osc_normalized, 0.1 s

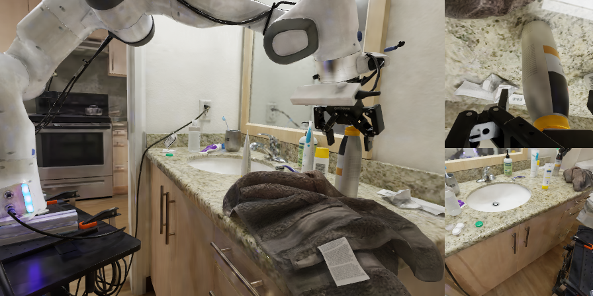R 465 -678 144, 40 -11 -91, 27 96 1, 86. Camera -217 -814 224, 80 59 -15, 60 -80 4

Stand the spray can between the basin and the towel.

[0.006, -0.003, -0.016, 0.000, 0.000, 0.000, -0.95]
